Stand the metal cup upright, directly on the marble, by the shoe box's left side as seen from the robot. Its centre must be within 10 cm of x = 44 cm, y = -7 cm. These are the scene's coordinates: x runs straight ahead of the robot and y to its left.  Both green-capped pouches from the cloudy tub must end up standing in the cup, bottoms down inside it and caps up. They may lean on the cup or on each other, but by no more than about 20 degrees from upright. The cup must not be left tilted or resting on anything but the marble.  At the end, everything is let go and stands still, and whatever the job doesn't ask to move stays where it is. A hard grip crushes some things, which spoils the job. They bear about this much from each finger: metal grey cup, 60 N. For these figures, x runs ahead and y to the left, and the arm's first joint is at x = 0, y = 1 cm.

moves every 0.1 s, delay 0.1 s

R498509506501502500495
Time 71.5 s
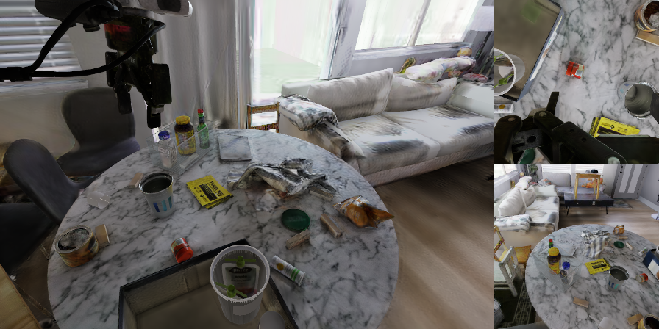C535 R449550350488598485421500561088e366478284

R495517511503504499495
R491533522505507499485
R487546531507510498490
R483557538509512498479
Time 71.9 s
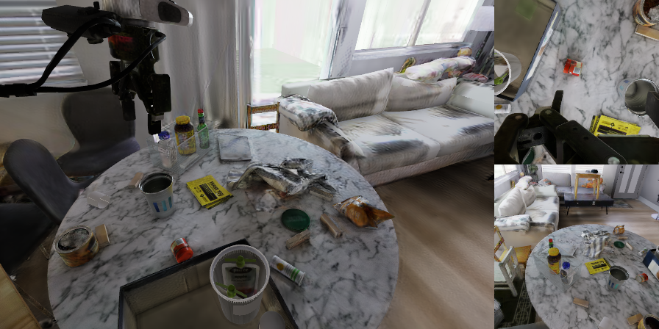C535 R448557354488599488424499565072e366478285

R481564542510514498488
R480567542511515498477
R480568541511515498487
R481569538511516498477
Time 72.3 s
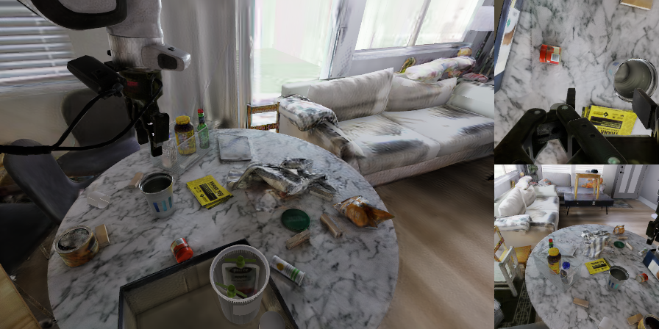C535 R443577367489599499433494574050e367478287

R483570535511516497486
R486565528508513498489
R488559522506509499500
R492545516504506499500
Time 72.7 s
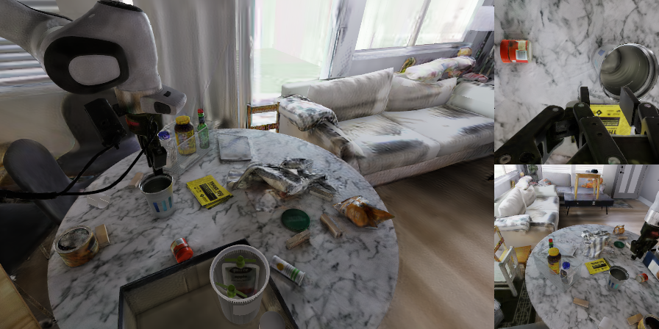C535 R438597376492599508442489580036e370479292

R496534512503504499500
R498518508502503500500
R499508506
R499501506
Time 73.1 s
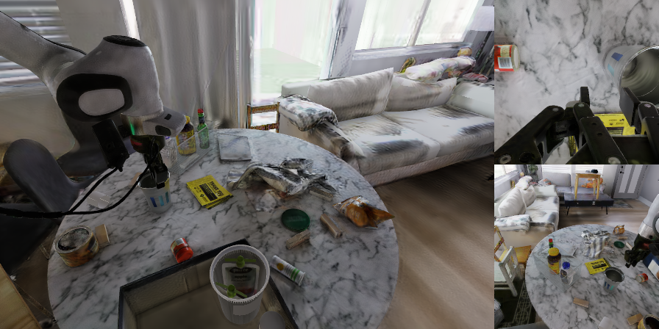C535 R437606377492599508443489582036e372480297

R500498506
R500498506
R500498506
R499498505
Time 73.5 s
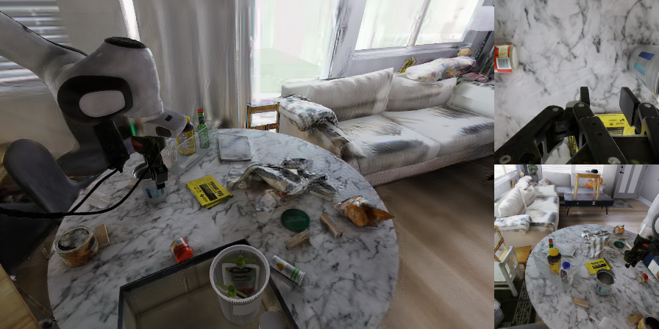C535 R437606378492599509444488582036e373480297

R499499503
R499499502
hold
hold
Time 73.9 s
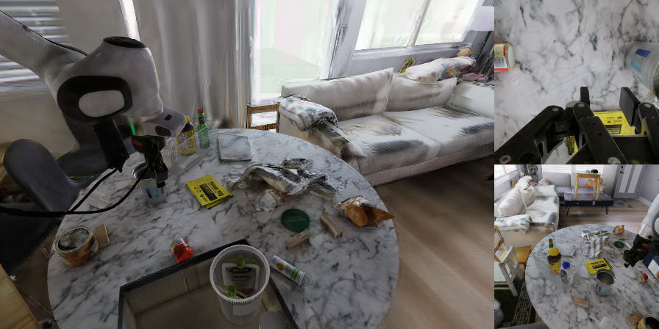C535 R437606379492599510445487582036e372480297

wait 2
R495500507
R490501514
R482502525
R477503534
R476511538
R478519540
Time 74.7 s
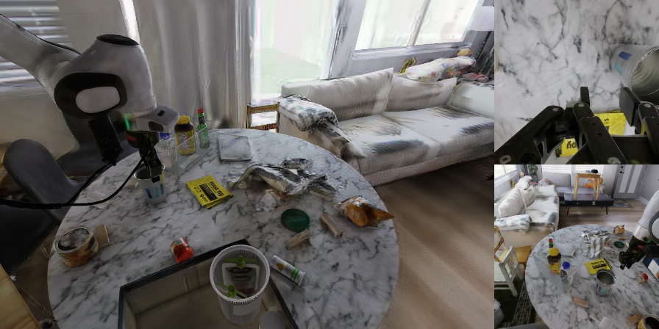C535 R430606387493599511444487582036e372481299

R486531530
R494539520
R501538512
R504532507
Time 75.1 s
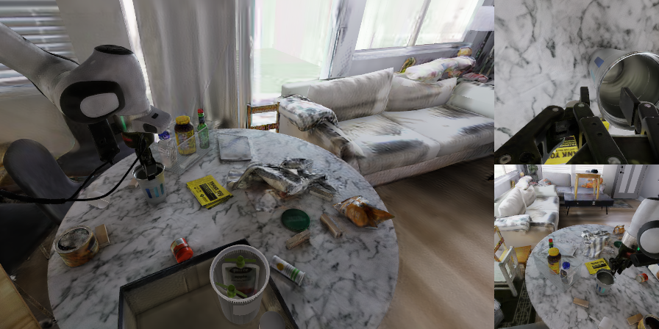C535 R425614394493599511445487582036e374483305

R505520506
R504510506
R504504505500499500464
R503501505500499500464
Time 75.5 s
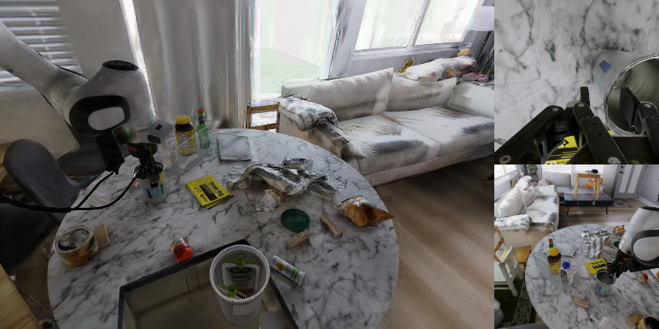C535 R425619394493599510445487583034e376485309

R503501504500499500467
R502502503500499500477
R501503502500499500487
R501502500
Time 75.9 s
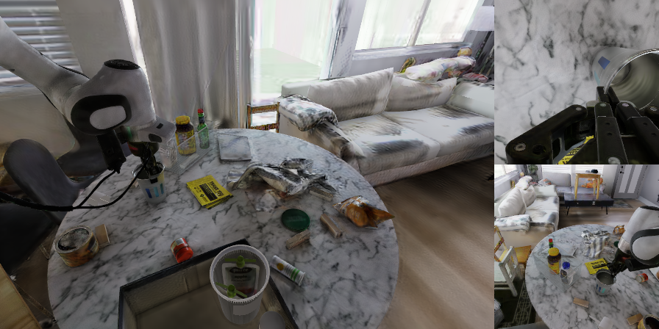C535 R426619395493599511445487583004e377485309

R500502499
R500502499
R500502499
R500502498
R500502498
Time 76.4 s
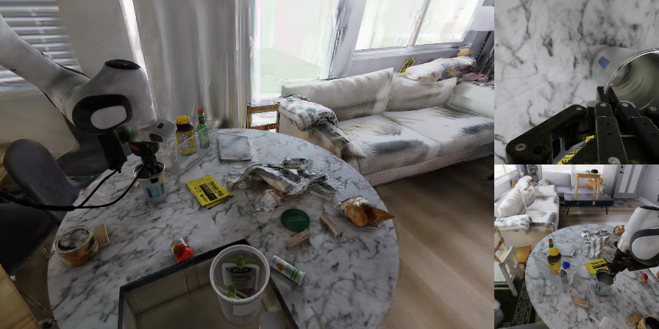C535 R426619396493599511445487582004e377485310

R500502498
R500495498
R500487498
R500480498
R500472498
R499473498
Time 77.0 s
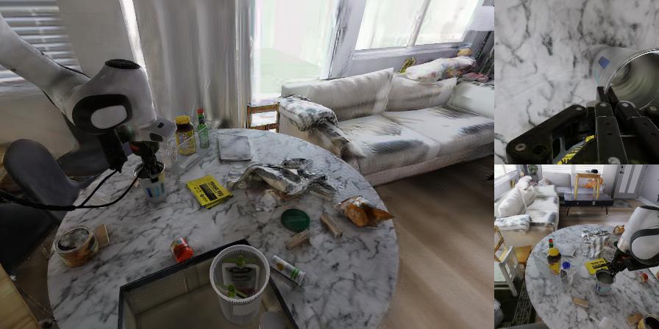C535 R426618396493599511444487582004e377485309

R498476496
R498481494
R498485493
R498487493
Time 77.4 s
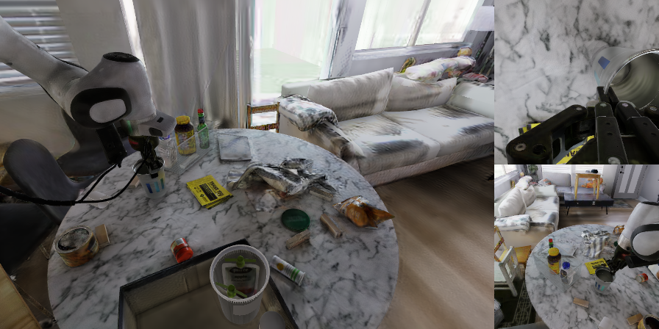C535 R427615397493599512444486582004e376484308

R498487493
R499488494
R500490495
R501495496
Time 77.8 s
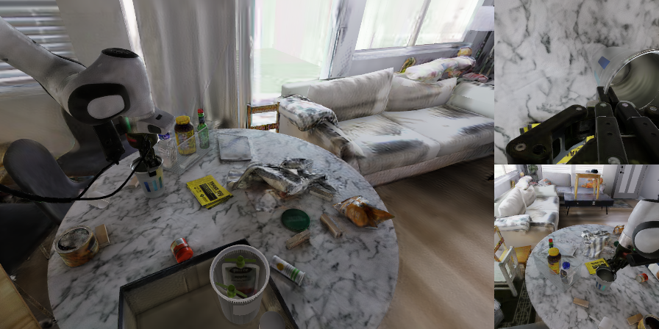C535 R426612396492599511444486582004e375483307

R501500497
R500503498
R500504499
R499504499
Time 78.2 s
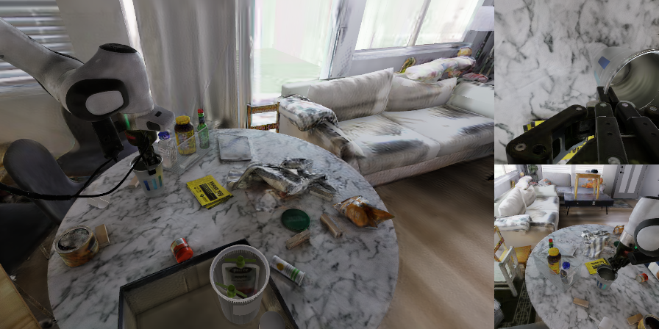C535 R426611395493599511444487582004e374483305

R500503500
R500502501
R501502501
R501501502
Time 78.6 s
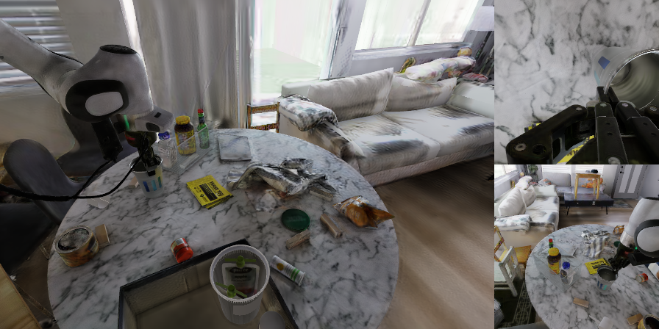C535 R426612395493599510444487582004e374483306

R501501502
R501501502
R501501502
R501501502
R501501502
R501501502
R501500502
R501500502
R501500502
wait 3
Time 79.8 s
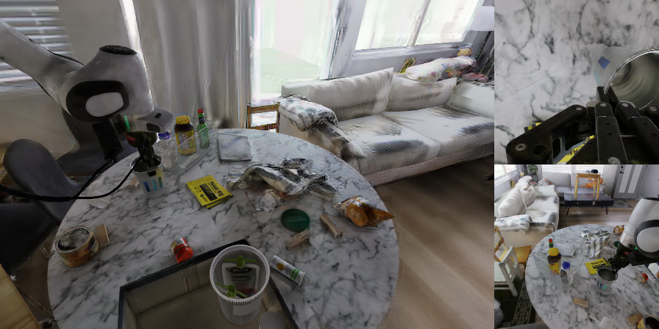C535 R426612395493599511445487582004e375483306

hold
R503500492
R506500484
R512500470
R516499457
R520497444
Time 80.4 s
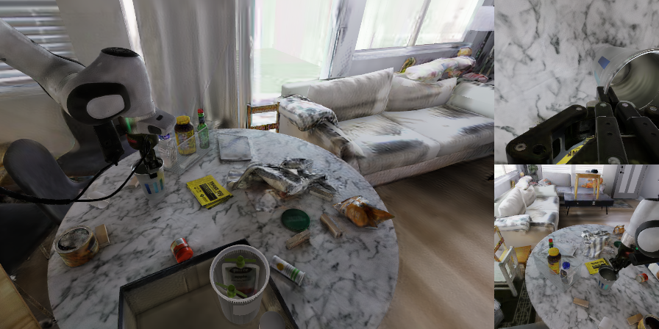C535 R429613391493599510445488583004e375482304

R521494436
R520493431
R519492430
R516494433
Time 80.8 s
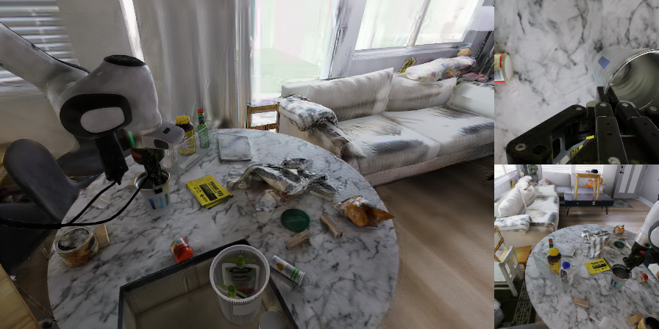C535 R438614373493599509446489583004e374481298

R514496436502498500497
R509506449502498500497
R505514461502498500497
R500518476
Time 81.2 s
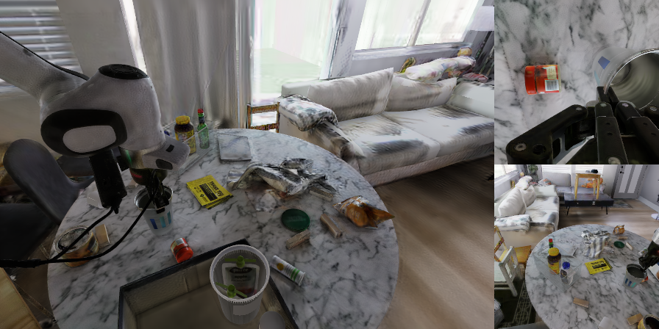C535 R443615358493599509446489583004e373479293

R497518487
R497512495
R498507497
R498503498
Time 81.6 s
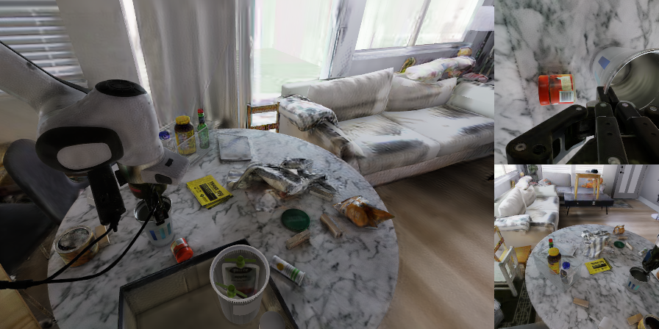C535 R443619354494599509445489583004e374480293

R498503498
R498503498
R498503498
R498503497
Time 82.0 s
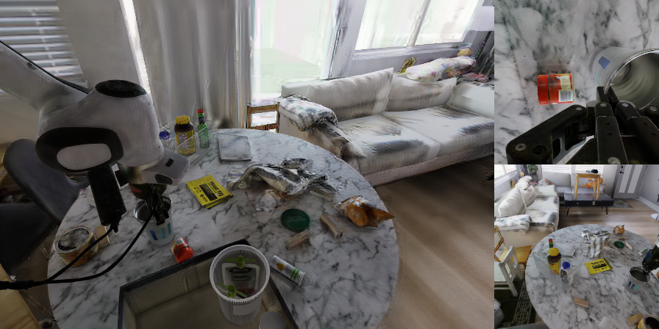C535 R443619354493599510445488582004e374480293

R498503497
R498503497
R498502497
R498502497
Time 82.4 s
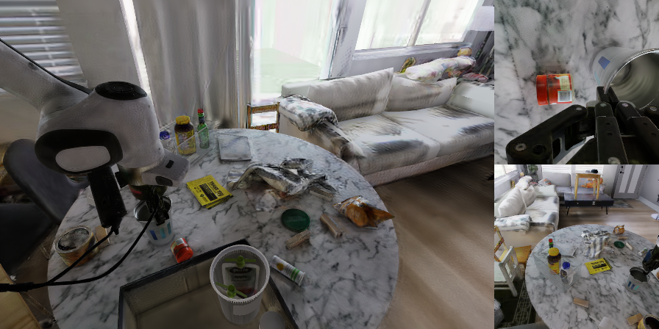C535 R443619354493599511444487582004e374480293

R498502497
R498502497500500500528
R498502497500500500528
R498502498500500500526
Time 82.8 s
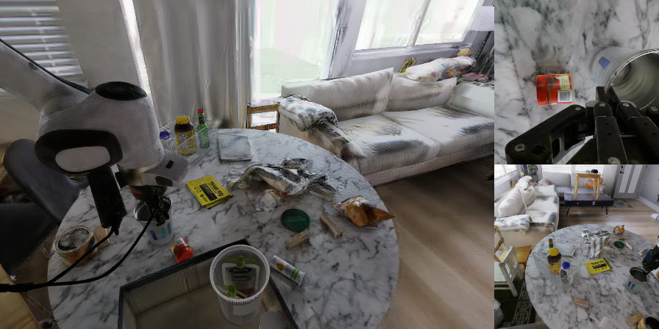C535 R442620354493599511444487582015e374480293

R500499500500500500516
R502497502500500500507
R503496503
R503496503
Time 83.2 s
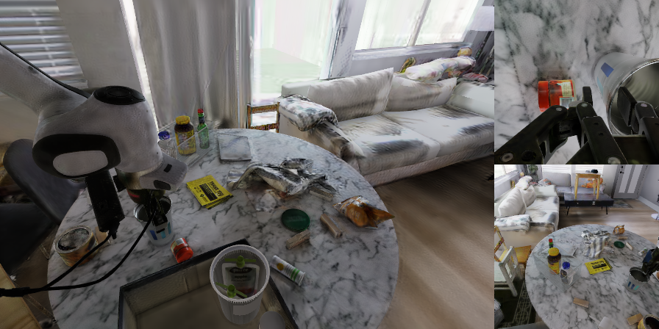C535 R442620353493599510444487582032e374480293

R503496503
R502497503
R501498502
hold
hold
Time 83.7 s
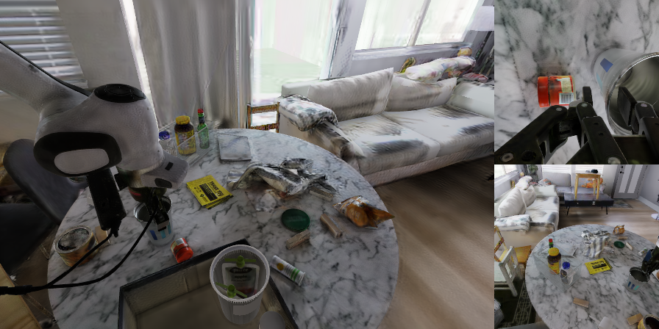C535 R443620354493599511444487582032e374480293

R499489498
R500479497
R504460493
R507444489
R525444478497510500500
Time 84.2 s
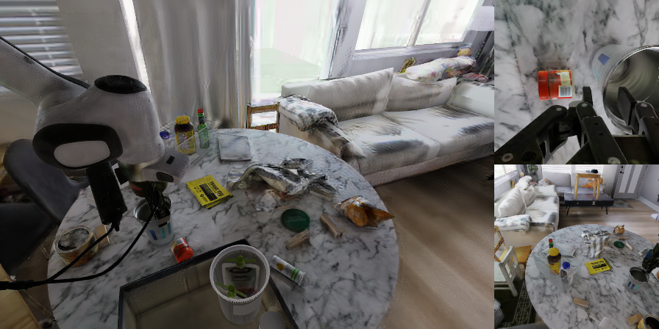C535 R444613354493599511443487581032e372479290

R541451468496520499500
R556469460494526499500
R564485458492529500500
R568496459491530500500
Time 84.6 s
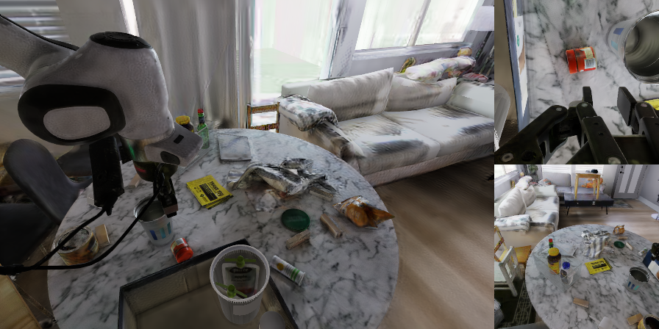C535 R459599344497599511462489592032e370478285

R571502461491531500500
R573505463490531501500
R574505464490531501500
R566513469492523501500
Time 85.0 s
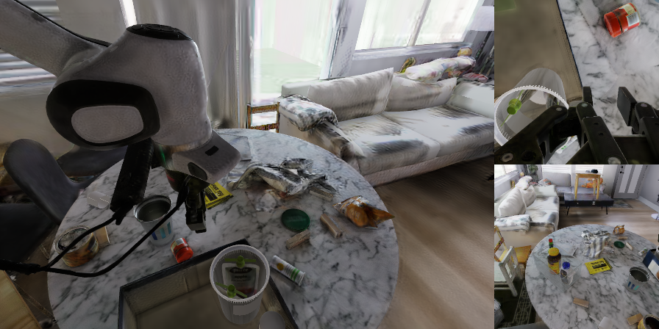C535 R479598332501600505491495599032e378480289

R558522474494514501500
R538528484495507502500
R523531493497504502500
R512522500498502502500
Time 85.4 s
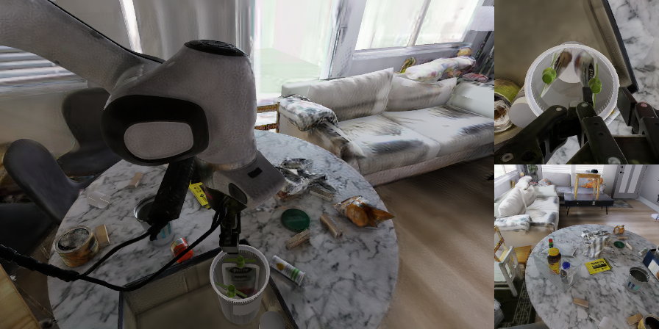C535 R492604324500600500503500600032e388484294

R507513503
R506505503
R505502503
R504501503
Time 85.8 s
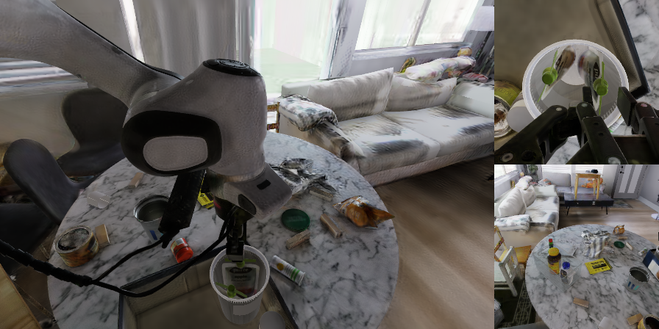C535 R493606324499600499503501600032e391486297

R503502503
R502503502
R502503502
R501502501
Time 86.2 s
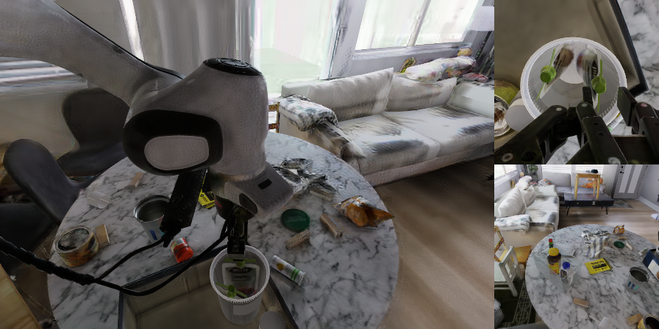C535 R494607324499600500504500600032e391486297

R501501501
hold
hold
hold
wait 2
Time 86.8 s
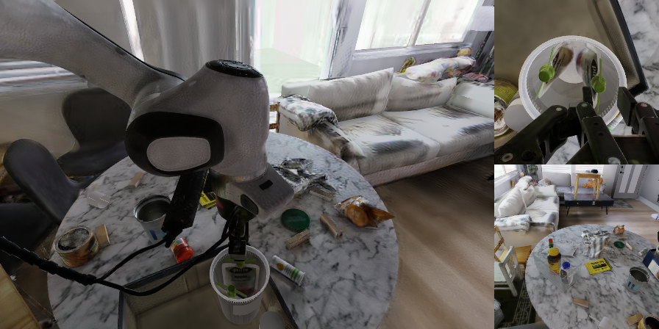C535 R494607325500600500504500600032e392486297

hold
hold
R500502499500500500490
R501505499500500500490
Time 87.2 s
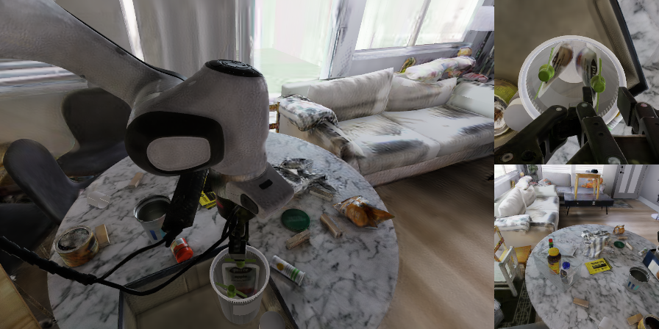C535 R494607325500600500504500600029e392486297

R501508499500500500492
R500510499
R500511499
R499511499
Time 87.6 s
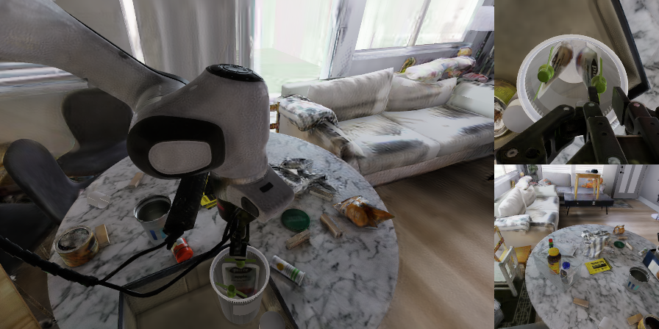C535 R495609325500600499504501600021e393487298

R499510499
R499510499
R498510499
R498511499
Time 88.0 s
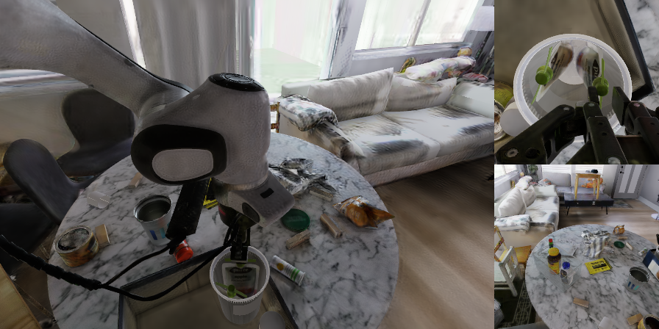C535 R495611324500600499505501600021e394488299

R497511499
R496511499
R495508499
R495505499
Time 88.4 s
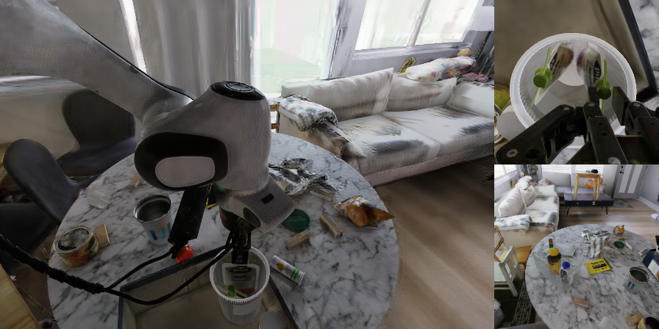C535 R495614324500600499505501600021e395488300

R495503499
R495502499
R495502499
R495502499
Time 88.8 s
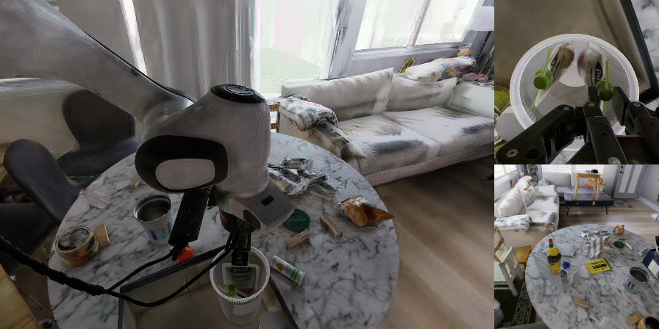C535 R495614324500600499504501600021e395489300

R496501500
R497499500
R498498500
R498497501
